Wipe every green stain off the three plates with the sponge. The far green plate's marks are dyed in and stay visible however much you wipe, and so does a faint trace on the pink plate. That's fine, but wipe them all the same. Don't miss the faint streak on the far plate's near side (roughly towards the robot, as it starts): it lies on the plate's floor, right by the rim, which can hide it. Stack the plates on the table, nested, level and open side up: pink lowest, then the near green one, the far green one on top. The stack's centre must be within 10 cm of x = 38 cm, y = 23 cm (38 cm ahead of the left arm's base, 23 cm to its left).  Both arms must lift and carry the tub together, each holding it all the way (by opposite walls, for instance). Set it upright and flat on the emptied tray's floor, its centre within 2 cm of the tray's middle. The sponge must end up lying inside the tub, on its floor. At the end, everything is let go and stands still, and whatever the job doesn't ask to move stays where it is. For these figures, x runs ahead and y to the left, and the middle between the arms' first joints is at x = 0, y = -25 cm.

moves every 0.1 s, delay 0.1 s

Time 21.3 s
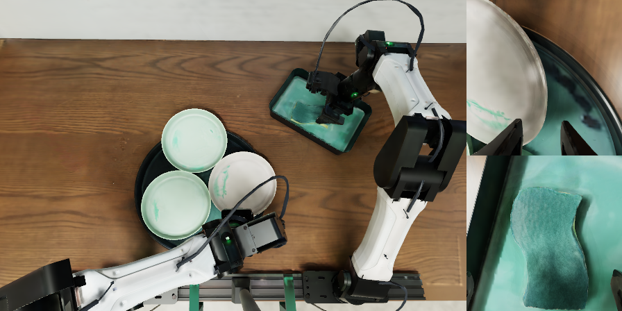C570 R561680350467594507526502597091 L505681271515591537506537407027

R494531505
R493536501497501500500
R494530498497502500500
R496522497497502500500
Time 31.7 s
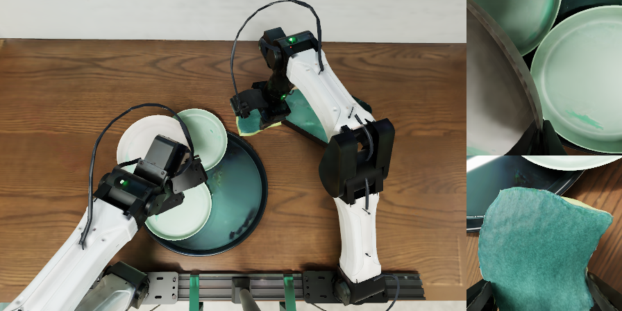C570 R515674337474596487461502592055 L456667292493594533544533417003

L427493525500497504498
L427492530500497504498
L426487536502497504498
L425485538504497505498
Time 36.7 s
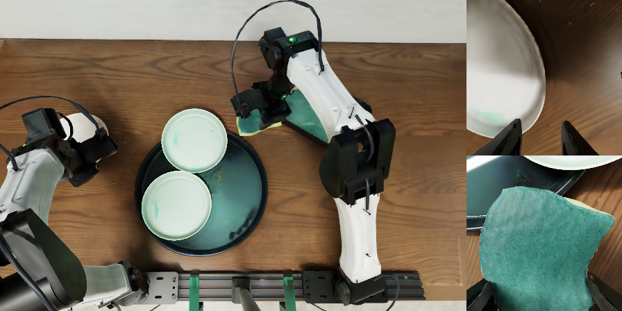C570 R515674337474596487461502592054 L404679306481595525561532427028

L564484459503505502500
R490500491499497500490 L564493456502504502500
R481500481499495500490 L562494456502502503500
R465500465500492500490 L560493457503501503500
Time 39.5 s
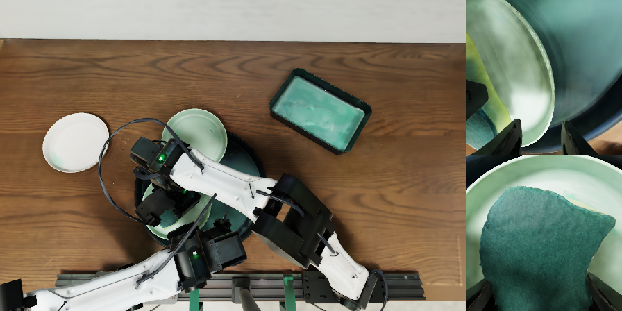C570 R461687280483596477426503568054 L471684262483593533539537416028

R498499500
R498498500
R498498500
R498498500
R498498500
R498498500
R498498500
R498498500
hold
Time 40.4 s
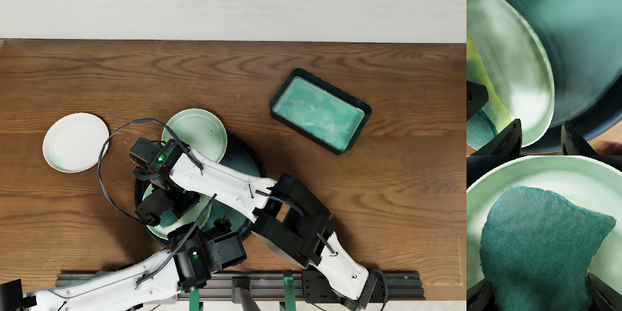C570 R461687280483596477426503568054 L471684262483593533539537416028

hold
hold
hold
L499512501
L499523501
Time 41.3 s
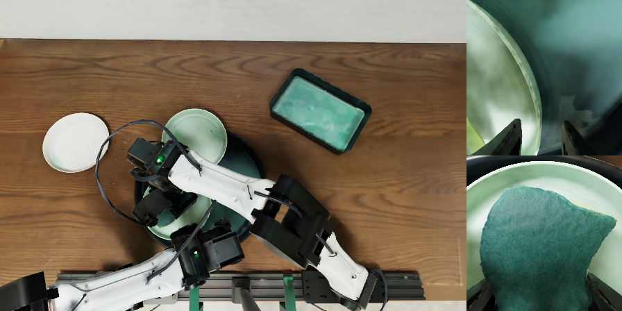C570 R459688280481596479425500567054 L472692263485593534540537416026

R513526494499497494490 L494509503498500503495
R513524495499498495490 L495505502498500503500
R512517496499498496490 L496503501499500502481
R510513496499498497490 L497503501499500502481
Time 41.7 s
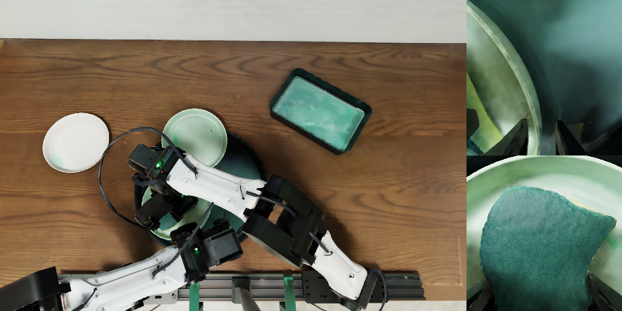C570 R460693279484596477425502566054 L471694263484593534539537416012

R510511497499498497490 L497503501
R510511497500498497490 L497503501
R510511497500498497490 L498503501
R510511497499498496490 L498503500
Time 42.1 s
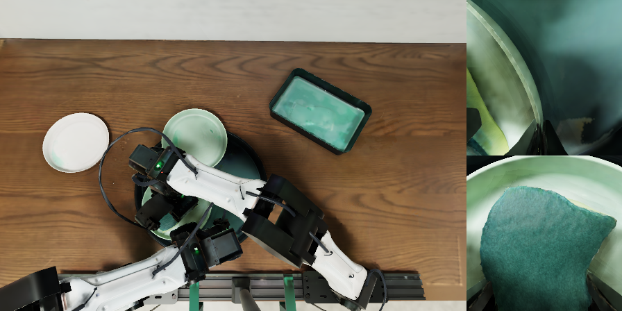C570 R460693279483596478424502565054 L471694264484593534539537416003

R509509497499504496490 L498503500
R506509499500511496490 L498503500
R504508500499522496490 L498502500
R503508502499532495490 L498502500
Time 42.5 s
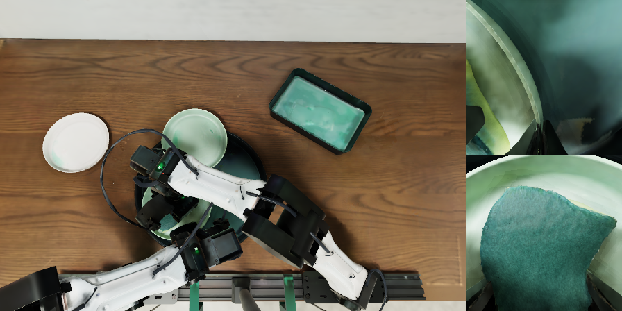C570 R459694279482596478426501567054 L471695264484593534539537416003

R502508505499540495490 L498502500
R503508507499545494490 L498502500
R505509509499548493490 L498502500
R507509511499549493490 L498502500
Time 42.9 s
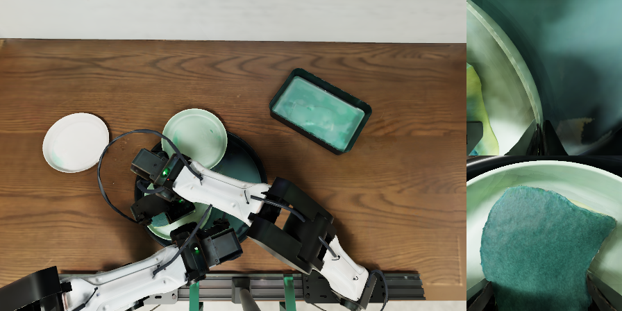C570 R457694280475595485451501587054 L471695264484593534539537416003

R510510513499549493490 L498502500
R511510515500549493490 L498502500
R511504514500541495490 L498502500
R511499514501534497490 L498502500
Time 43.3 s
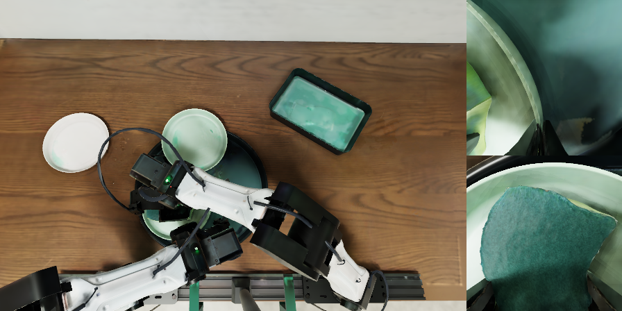C570 R456694281472596493488503599054 L471695264484593534539537416003

R507486513503524501490 L498502500
R504473512505517505490 L498502500
R507452513505513506490 L498502500
R509431514505511507490 L498502500
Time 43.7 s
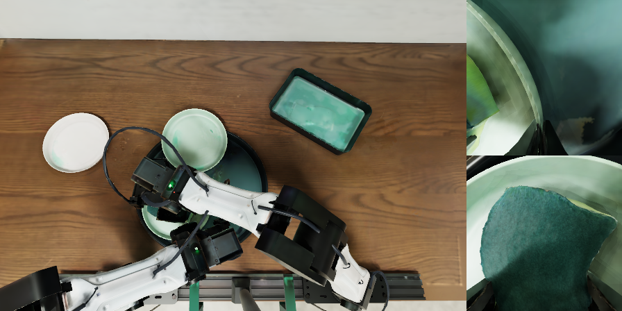C570 R458693282471596499508503600054 L471695264484593534538538416003

R520431534508519512490 L498502499
R529439556511527517490 L498502499
R543457568511535518490 L498502499
R552474570509538515490 L498502498
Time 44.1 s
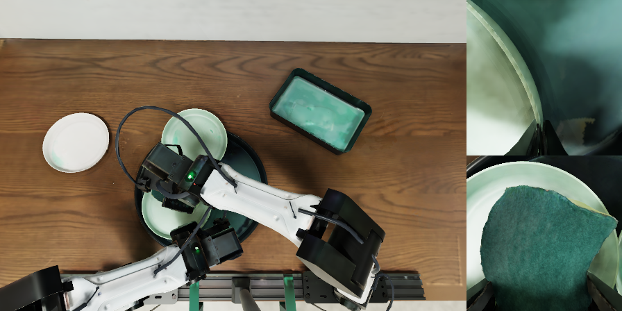C570 R463680288465593508520499598054 L471695264483592534538538416003

R551484563508536513490 L499502498
R547484558507534513490 L499502498
R535480545507527511490 L508493500500499498498
R526477535506521509490 L517484501501499496498
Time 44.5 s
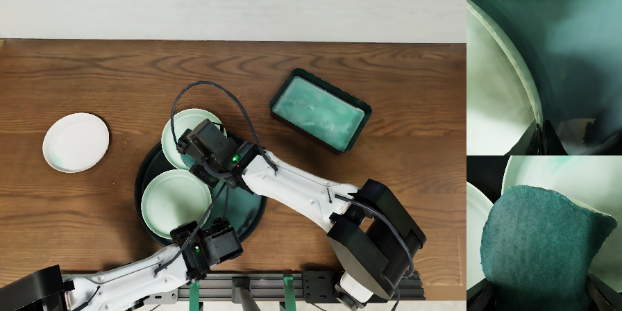C570 R480680310461587531556496583054 L471695264483592534538538416003

R514476522505514507490 L519461501501499495498
R507476516505509506490 L519439502502499494498
R503476512505506506490 L507428512504498492498
R503475511505505506490 L496427522505496491498
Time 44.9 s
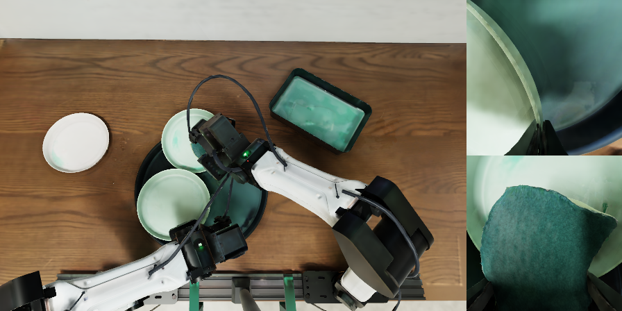C570 R484680314462585536565497576053 L471684263480593530539536415003

R503476511505505505490 L471449534505493493498
R503475511505505505490 L455469543504493496498
R502479510504504504490 L443482546502495499498
R500487506503502503490 L440487546501499501498
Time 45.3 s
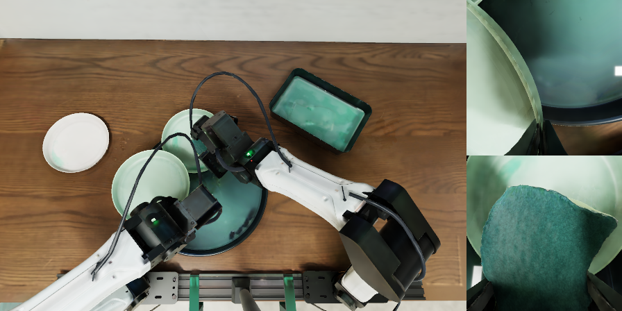C570 R485676316461583539567497574053 L459670274481594528556534424003

R493493508501507501490 L440488545501501502498
R486495510501513500490 L441487545500502502498
R473493516501523500490 L442486547500502502498
R463497520500531500490 L442485550501501502498
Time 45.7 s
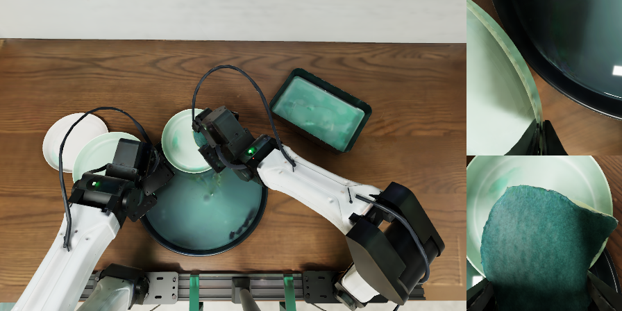C570 R484672319463581545574496567053 L437670288477595523566532433003

R464517519499531500490 L441485551501500502498
R472532520500530500490 L440485552502499502498
R486539515500521499490 L445493549503498502498
R494539509500513498490 L450500545503497502498
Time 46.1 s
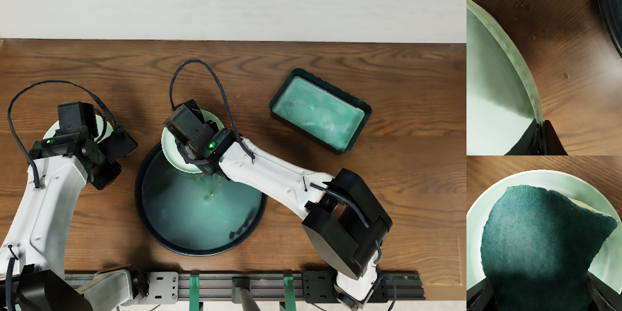C570 R474676325477582553590497544053 L415670303475595519571531437003

R496524504501506499490 L468516531503499501498
R495515500 L482526521503500501498
R496513498 L495525510503502501498
R497514496499500497490 L501526501
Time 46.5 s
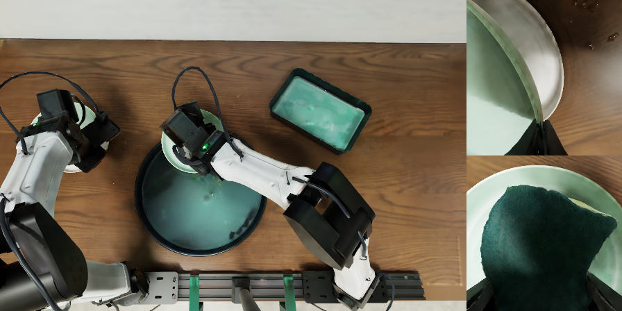C570 R473680328481580556593497536053 L404678313473594520573534441003

R496514496499499497490 L502514499
R496515496499499497490 L501503502
R496513496499499497490 L500496504
R497508498 L500495504
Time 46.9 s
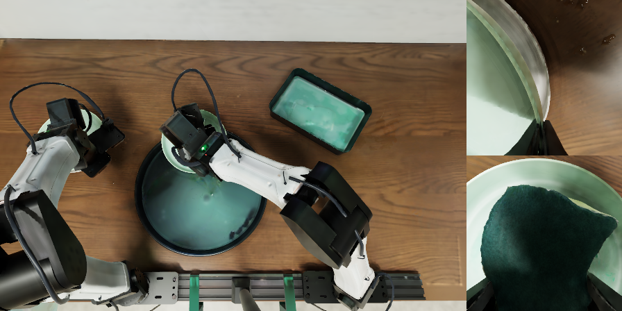C570 R473682327482581556593496536053 L405684311474595519573532439003

R498501500 L500495504
R498497501 L500495504
R498496501 L500496504
R498497501 L500496503
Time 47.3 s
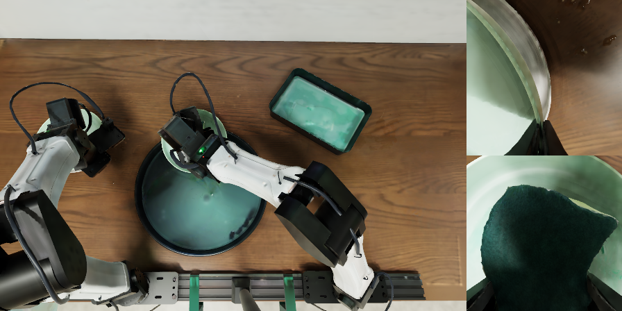C570 R473684327483582555593495536053 L405684312474594519573533439003

R499498501 L500496503
L500496503
L500496502
L500496502
L500496502
L500496502
L500497502
L500497502
L500497502
L499497502
L499497502
L499498502
L500498502
L500498501
L499498501
L499499501
